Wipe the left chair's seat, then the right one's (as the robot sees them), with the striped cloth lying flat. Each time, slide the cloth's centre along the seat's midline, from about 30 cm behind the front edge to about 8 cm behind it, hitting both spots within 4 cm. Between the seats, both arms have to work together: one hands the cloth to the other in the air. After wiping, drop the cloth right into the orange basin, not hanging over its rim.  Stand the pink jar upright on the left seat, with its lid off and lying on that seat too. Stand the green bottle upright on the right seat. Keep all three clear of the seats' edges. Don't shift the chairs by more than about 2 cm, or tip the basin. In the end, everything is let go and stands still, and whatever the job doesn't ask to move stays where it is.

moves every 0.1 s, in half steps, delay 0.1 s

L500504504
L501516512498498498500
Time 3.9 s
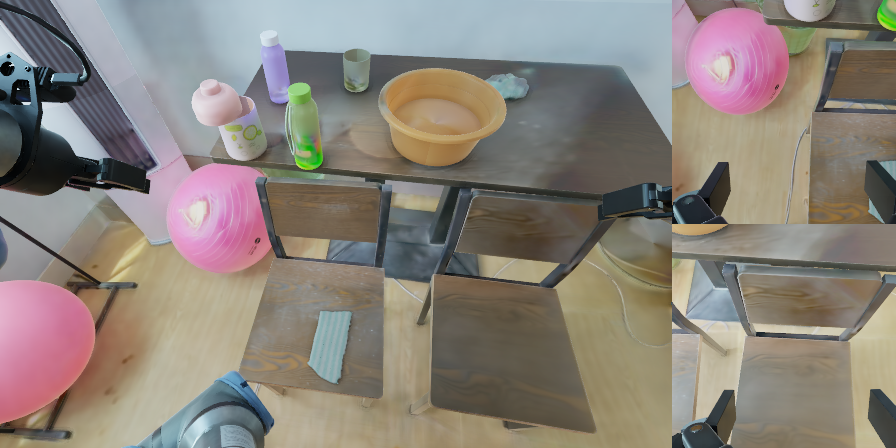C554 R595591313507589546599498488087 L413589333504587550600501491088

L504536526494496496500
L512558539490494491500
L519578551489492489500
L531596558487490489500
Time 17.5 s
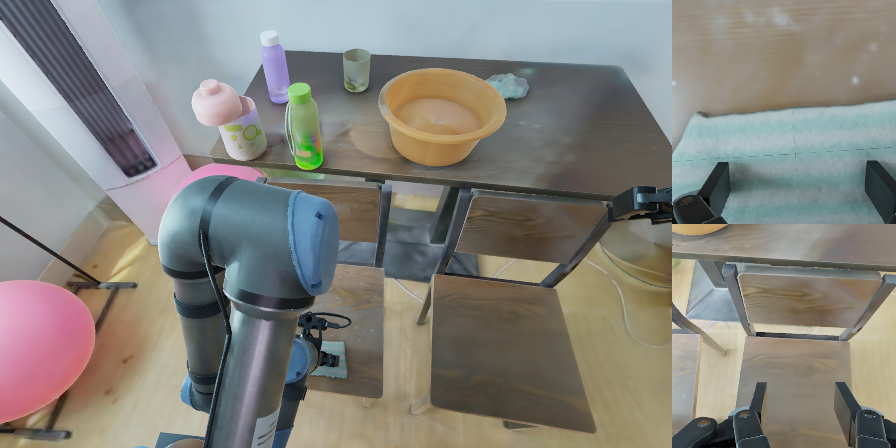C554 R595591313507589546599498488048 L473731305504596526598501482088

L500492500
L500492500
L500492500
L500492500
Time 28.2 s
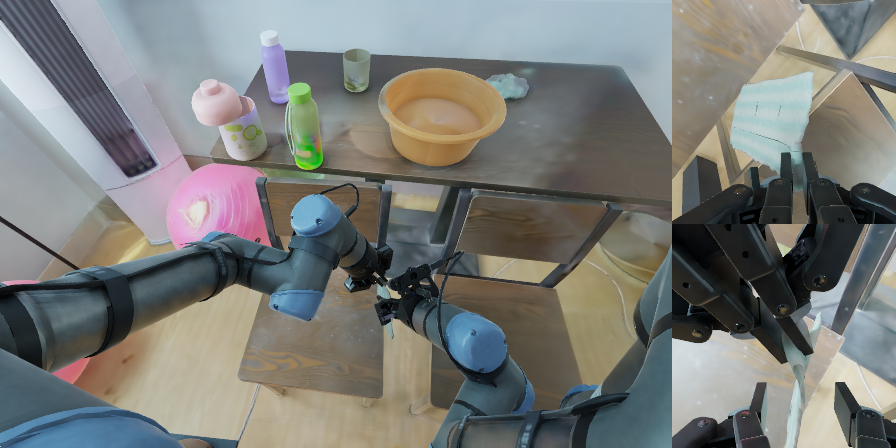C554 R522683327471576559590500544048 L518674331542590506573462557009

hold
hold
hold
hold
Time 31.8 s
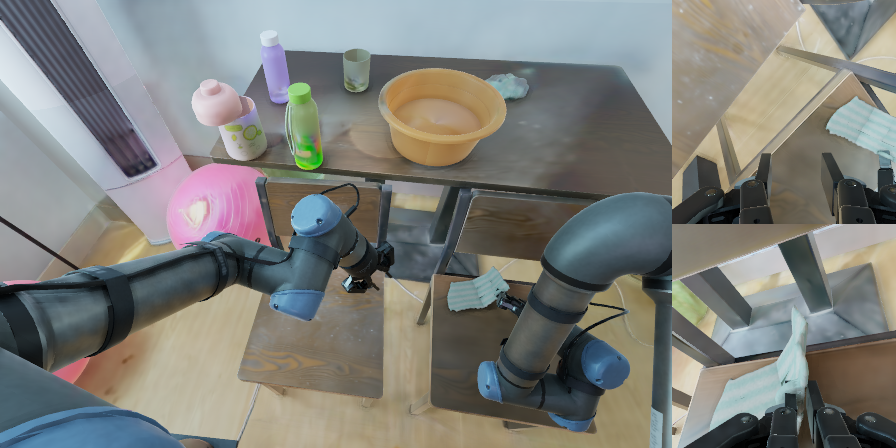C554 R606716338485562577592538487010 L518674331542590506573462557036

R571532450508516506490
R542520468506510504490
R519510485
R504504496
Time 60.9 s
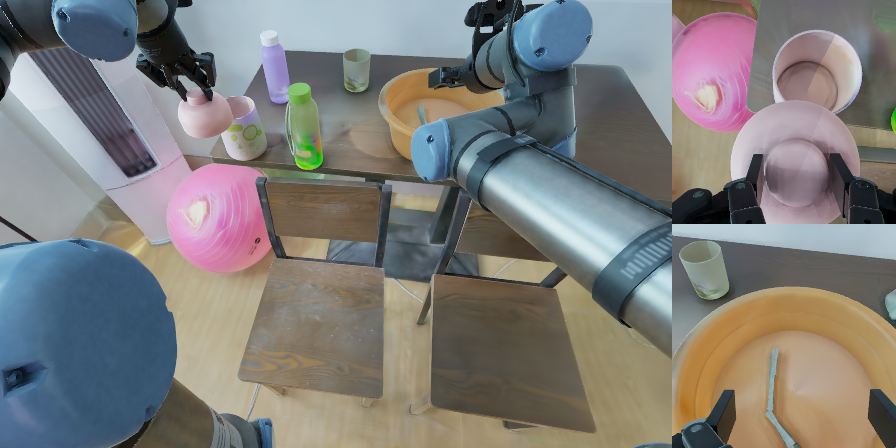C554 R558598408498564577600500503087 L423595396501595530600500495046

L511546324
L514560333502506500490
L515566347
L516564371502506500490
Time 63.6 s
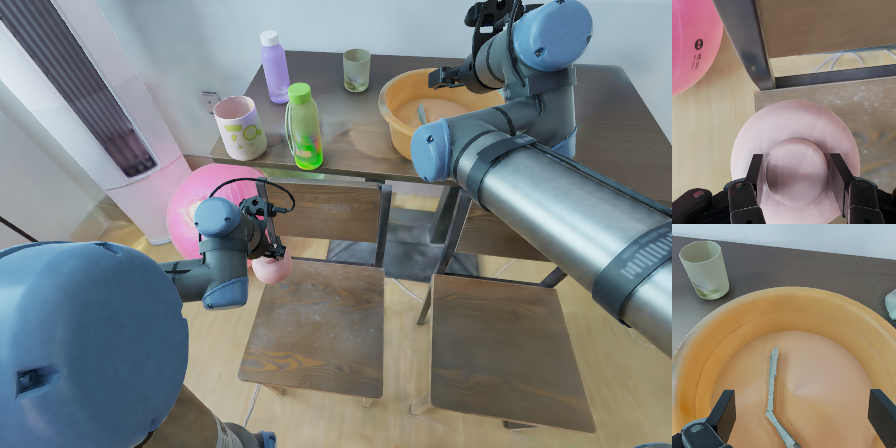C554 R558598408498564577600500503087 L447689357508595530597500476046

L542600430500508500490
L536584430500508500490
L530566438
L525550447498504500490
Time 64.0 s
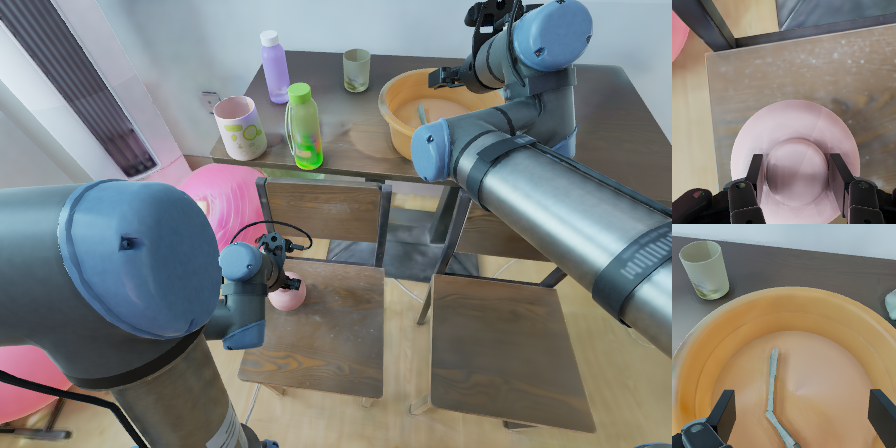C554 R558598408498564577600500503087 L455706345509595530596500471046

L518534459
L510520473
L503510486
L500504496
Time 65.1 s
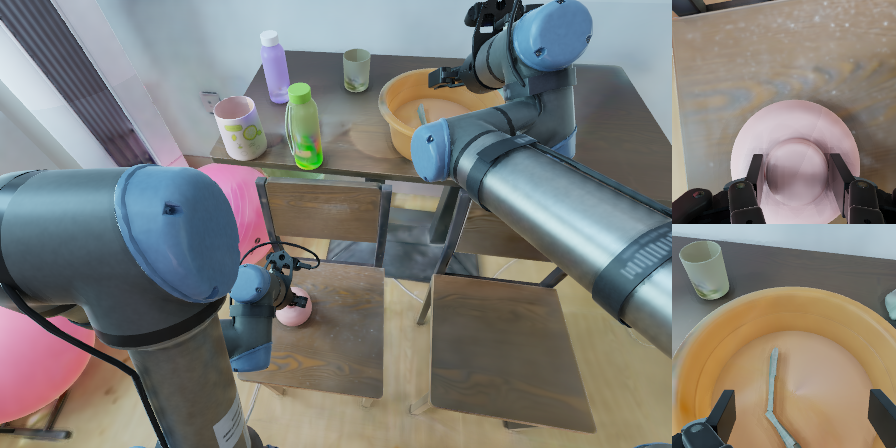C554 R558598408498564577600500503087 L458713338510595529595500470046

L500506500
L500506500
L500506500
L500504500
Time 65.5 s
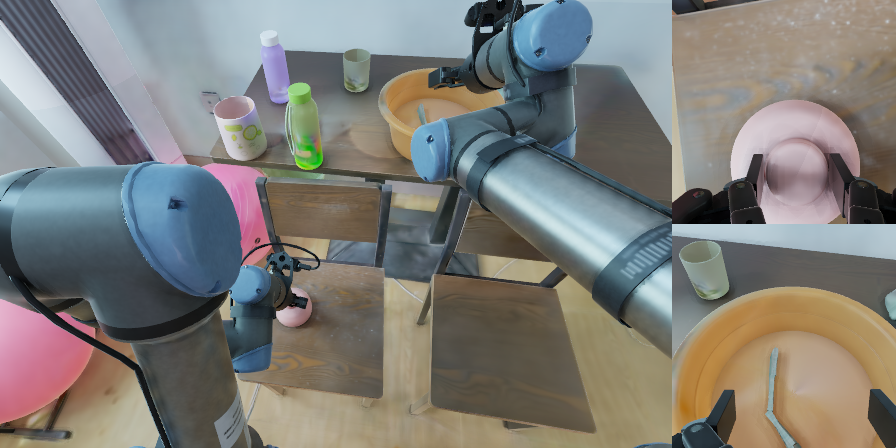C554 R558598408498564577600500503087 L458714338510595529595500470046

L500506500
L500506502
L500506502
hold
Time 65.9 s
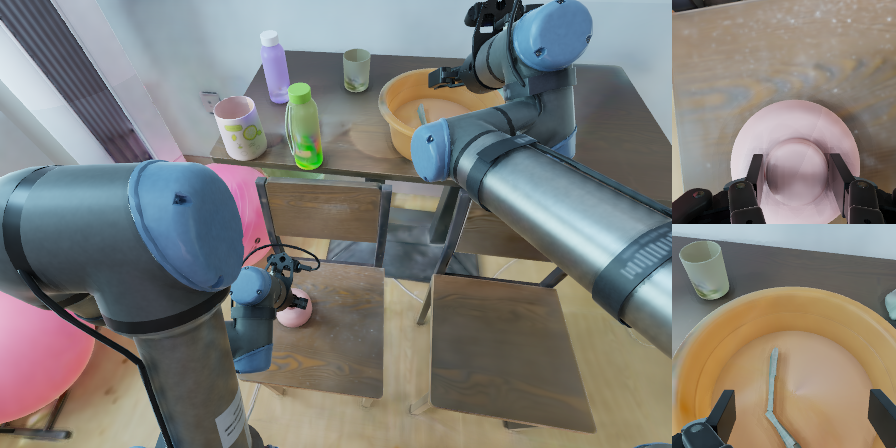C554 R558598408498564577600500503087 L458715338510595529595500470046

hold
hold
hold
L500500500500502500525
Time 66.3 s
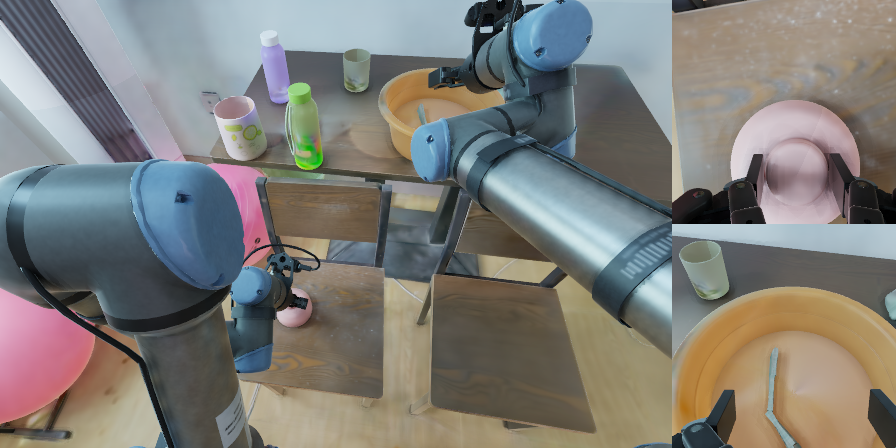C554 R558598408498564577600500503087 L458715338510595529595500470046

L500500500500502500525
L500500500500500500525
L500500498500500500519
L498500498500500500506
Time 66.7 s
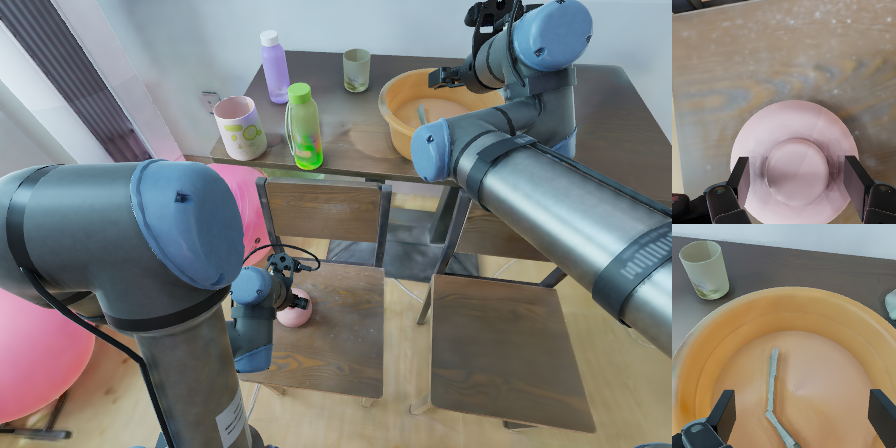C554 R558598408498564577600500503087 L458715338510595529595500470068

hold
hold
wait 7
L500488502
L500476502
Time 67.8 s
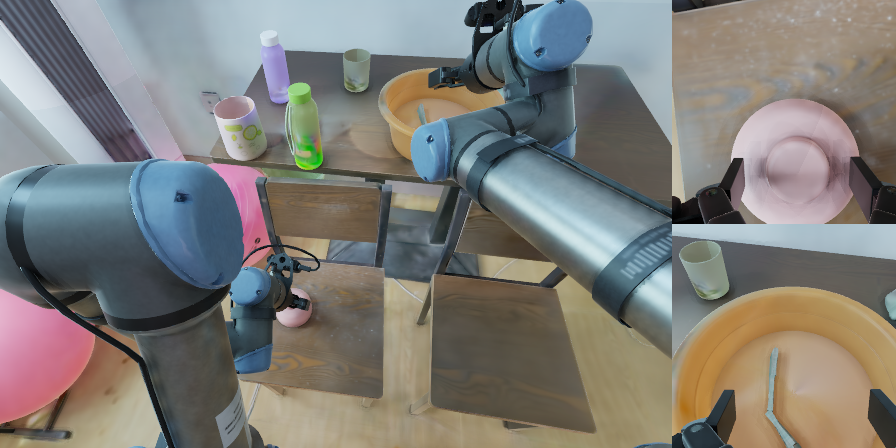C554 R558598408498564577600500503087 L458715338510595529595500470071

L500466500
L500466500
L500476500
L500490500
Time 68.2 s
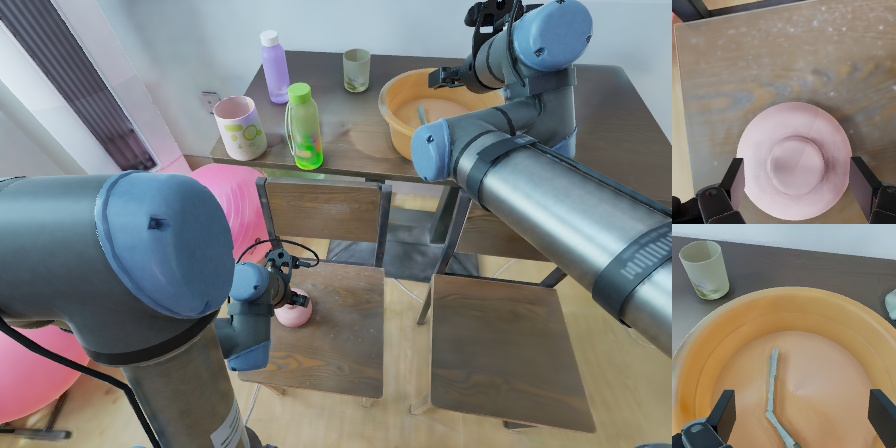C554 R558598408498564577600500503087 L458710338510595529595500470071

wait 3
L500498506
L497490520
L491476544500498500500
L484460567500496500500
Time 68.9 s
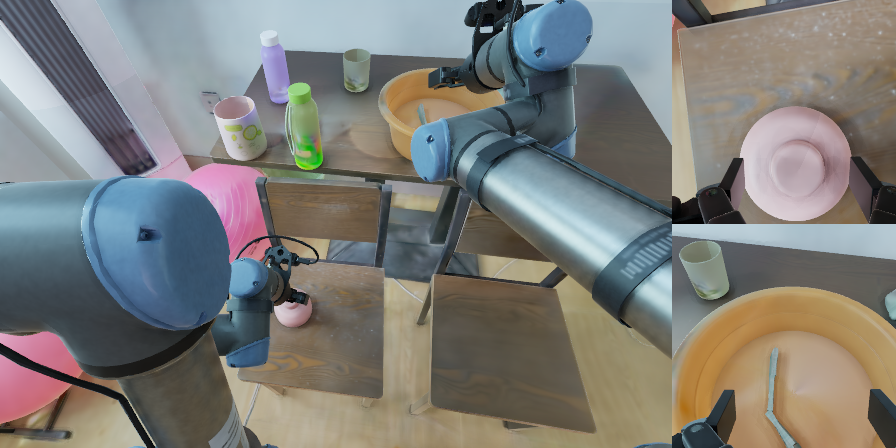C554 R558598408498564577600500503087 L457708340510595529595500470071

L479442585500494500500
L474422597500494500500
L468402602502494500500
L464382602502494500500
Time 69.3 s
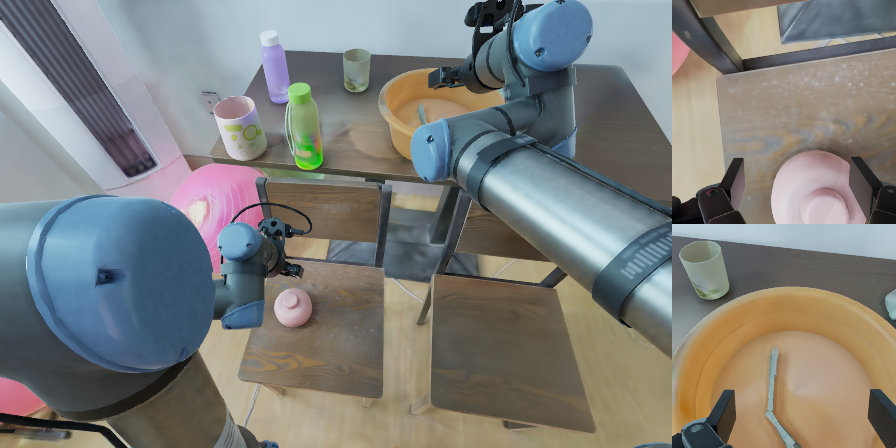C554 R558598408498564577600500503087 L453697355509595529596499473071

L460364596502494500500
L459346584500494500500
L458334570500494500500
L459328552500494500500
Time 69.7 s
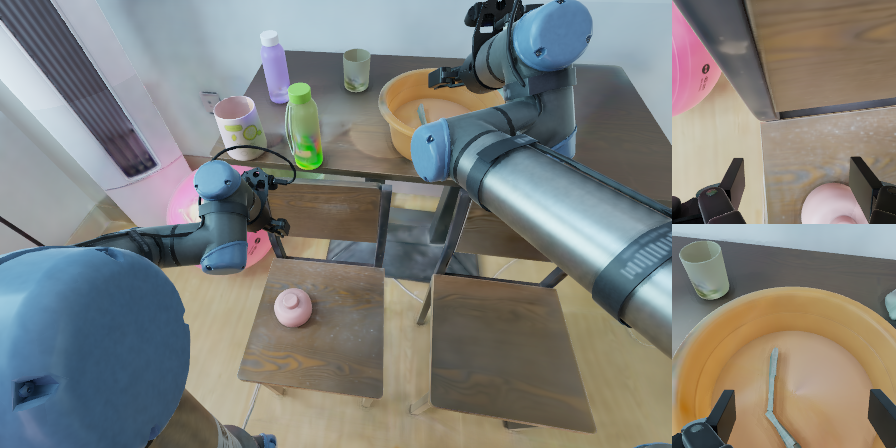C554 R558598408498564577600500503087 L446672372508595530597500476071

L462330536500494500500
L467340518500494500500
L472356506
L478378497502496500500
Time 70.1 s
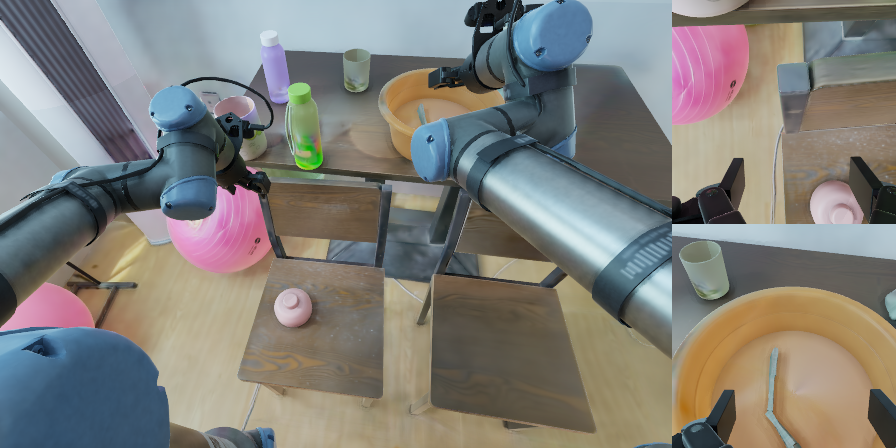C554 R558598408498564577600500503087 L439643378507595530598499480071

L484408493
L490442493
L494474496
L498490500
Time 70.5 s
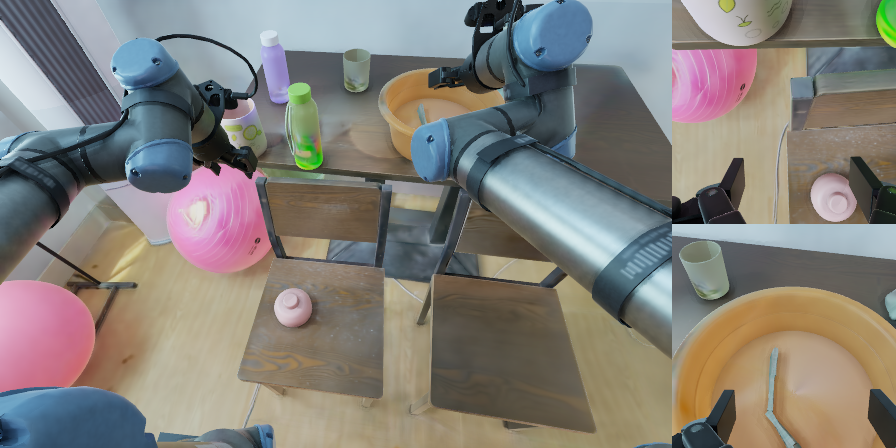C554 R558598408498564577600500503087 L437627377506595530598500481071

hold
hold
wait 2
L498492508500498500500
L486472531500496500500
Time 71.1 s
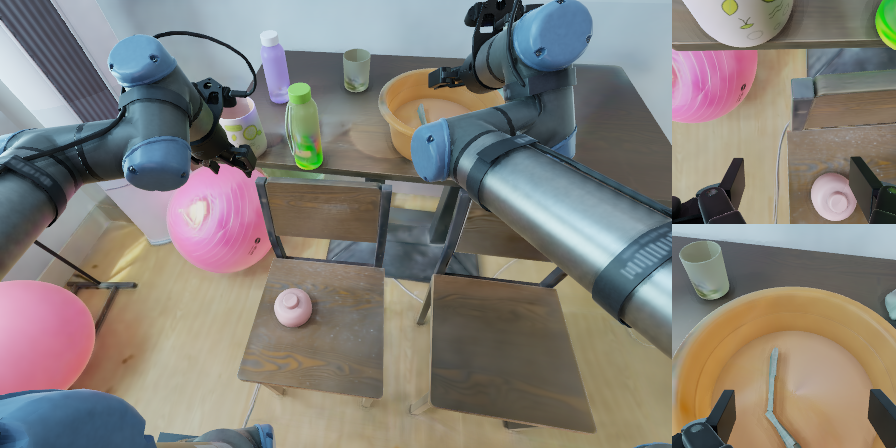C554 R558598408498564577600500503087 L437627377506595531598500481071

L472444562500494500500
L459420588500492500500
L450406601500490500500
L446404603498490502500
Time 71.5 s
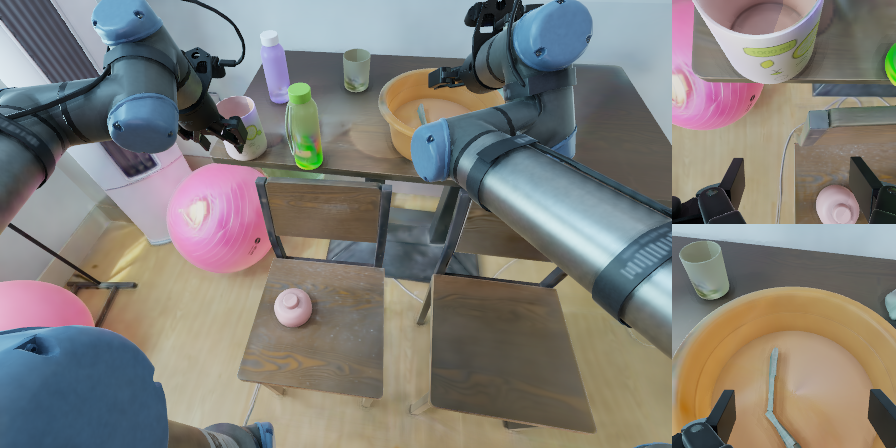C554 R558598408498564577600500503087 L432616388505595531599500485071

L444408595498490502500
L449422581498492500500
L458440562500492500500
L474462538
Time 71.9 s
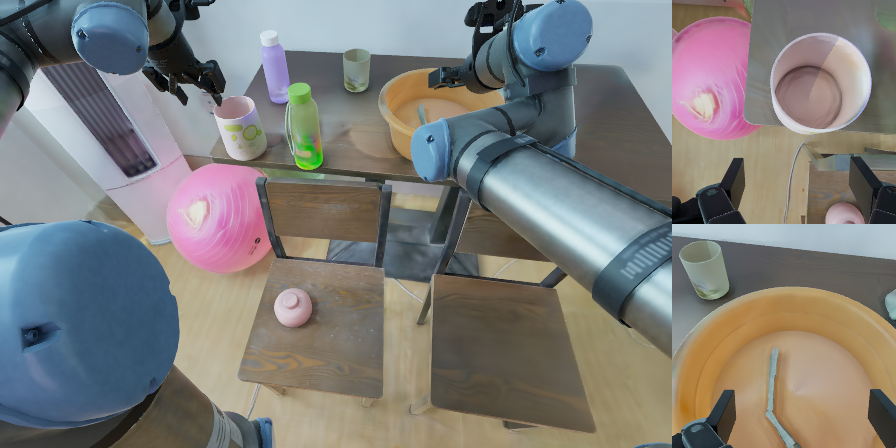C554 R558598408498564577600500503087 L422599405503595531600500491071

L489484515
L496498504
hold
hold
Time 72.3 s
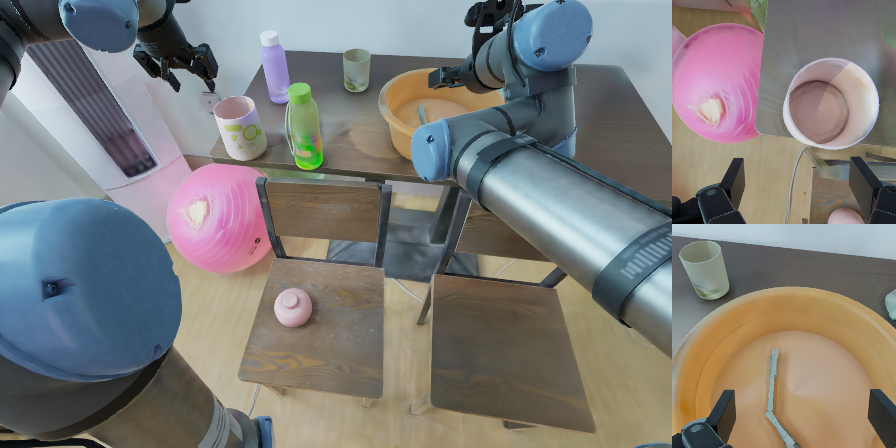C554 R558598408498564577600500503087 L420595408502595531600500492071

hold
L499532522
L498600564
L500662596
L503656584
L503586542
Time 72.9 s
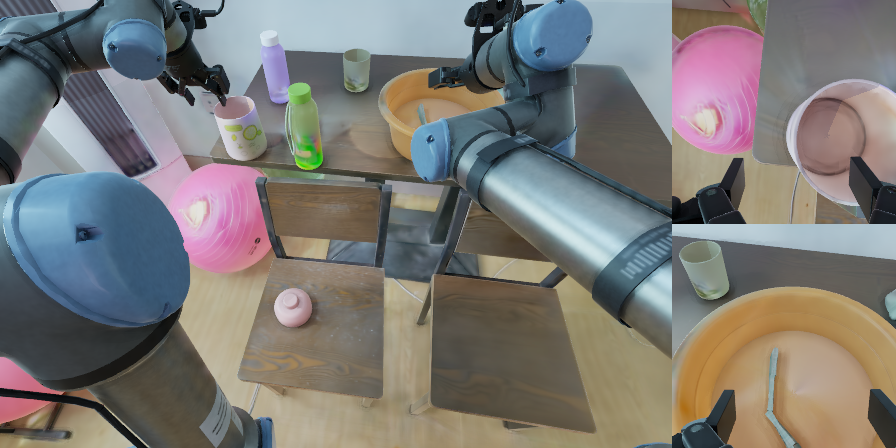C554 R558598408497564577600500503087 L419614420502595531600500492071

L503526512
L502502500
hold
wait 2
L500500500500498500460
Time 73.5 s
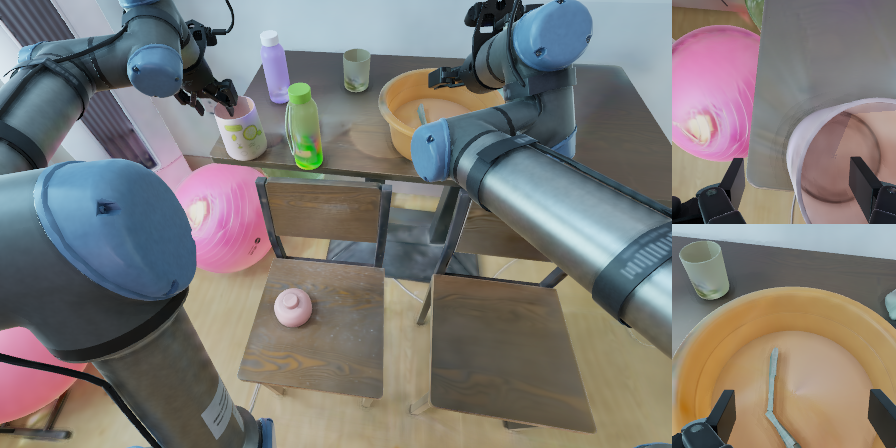C554 R558598408497564577600500503087 L420621423502595531600500492071

L500500500500500500460
L500500500500500500460
L500500500500500500460
L500500500500500500461
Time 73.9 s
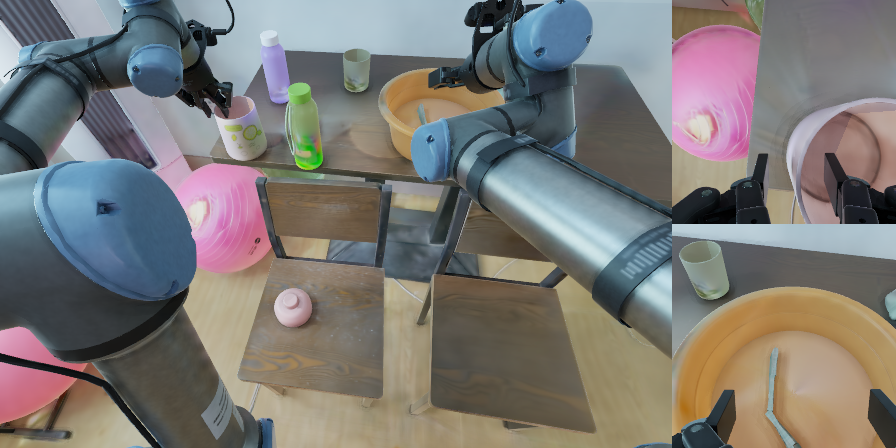C554 R558598408497564577600500503087 L420621423502595531600500492035

L500500500500500500470
L500500500500500500480
L500500500500500500493
L500500500500500500493
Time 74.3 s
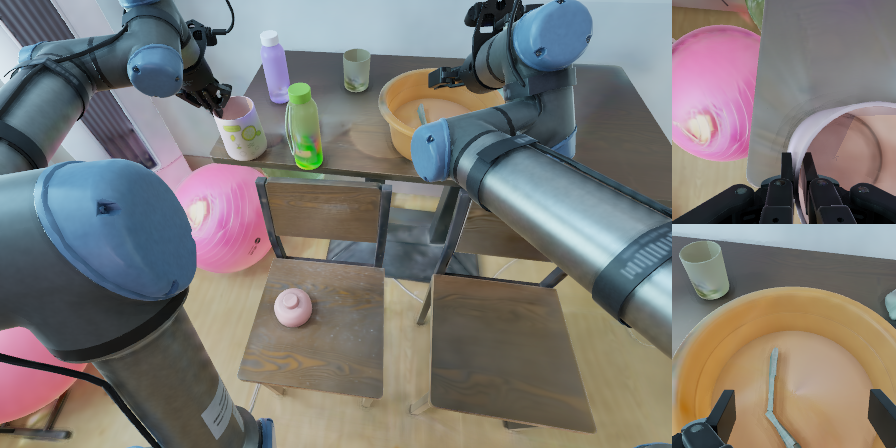C554 R558598408497564577600500503087 L420621423502595531600500493008

L500500500500500500493
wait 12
L500488500
L500476500
L500464500
L500462500
L500472500
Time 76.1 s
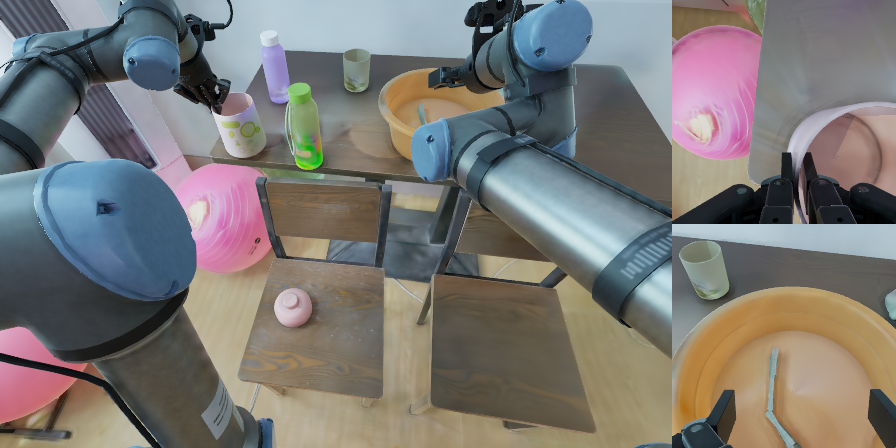C554 R558598408498564577600500503087 L420618423502595530600500493008

L500484500
L500492500
L500492500
L500494500
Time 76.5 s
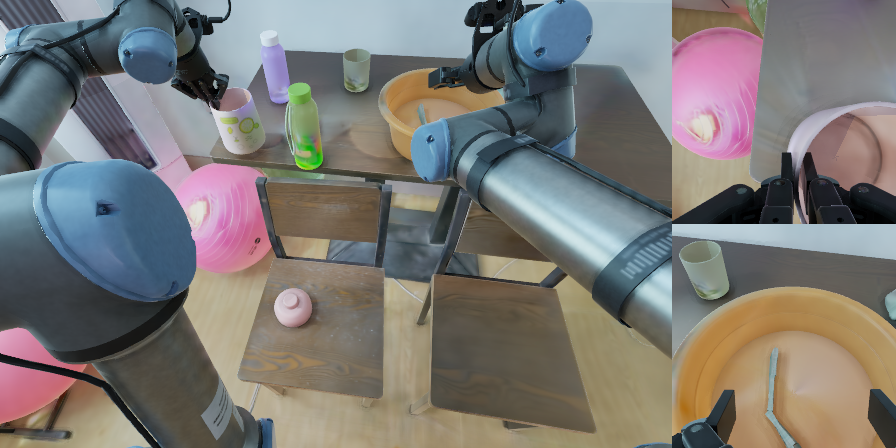C554 R558598408498564577600500503087 L420615423502595530600500493008

hold
L507492488
L525472457
L551448413500504500493
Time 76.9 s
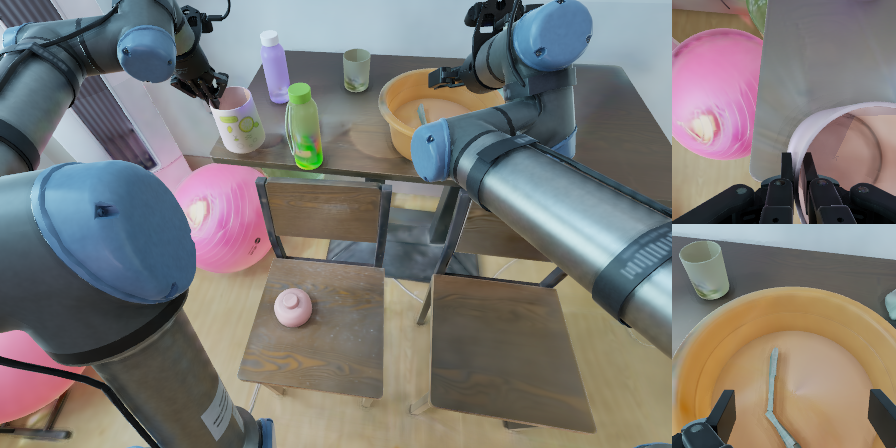C554 R558598408498564577600500503087 L421614422502595531600500493008

L574428368
L586420333500506500493
L592422305500506500493
L589436291500508500493
